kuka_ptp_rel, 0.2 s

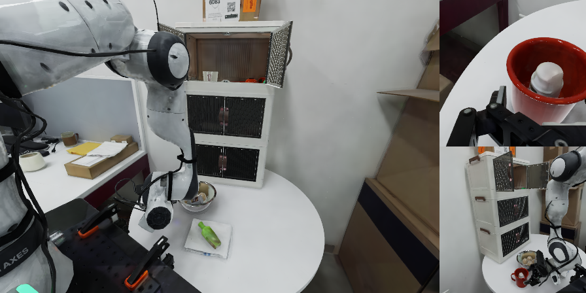R joints 1 67 4 -122 138 118 -12, 455 202 53, 53 68 -50, 79 -61 1, 87. Camera 15 -368 625, 80 46 -39, 50 -86 2

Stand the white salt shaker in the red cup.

PTP_REL {A1 0.21, A2 0.18, A3 0.34, A4 0.70, A5 0.22, A6 0.50, A7 0.40}
GRIP(86.5)
